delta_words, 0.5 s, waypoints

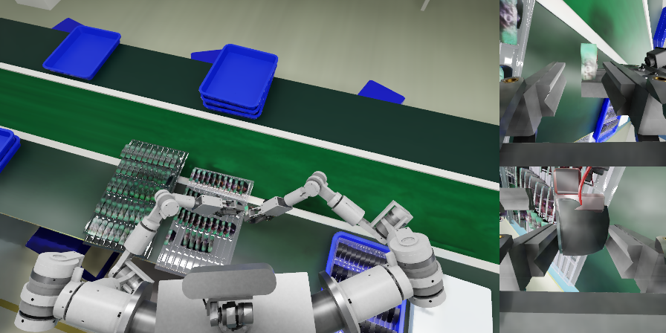R 4 1271 440, -64 76 -8, 76 65 9, 46. L -59 1230 466, 76 64 10, 64 -76 8, 38. Camera 1399, 0 87 49, 100 0 0

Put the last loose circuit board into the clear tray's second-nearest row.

R left 10 up 4 near 1 tipaway 0 close 6 L open 1
